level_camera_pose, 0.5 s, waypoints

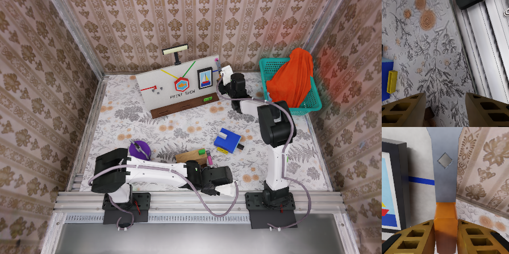R 141 815 742, -28 33 90, 92 -18 35, 18. L 94 857 229, 44 87 21, -26 35 -90, 38. Camera 949, -2 87 49, 100 3 0
R535704436472533590592482535018 L524714307544587521474535410038

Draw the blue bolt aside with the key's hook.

R534694439471525593592481534004
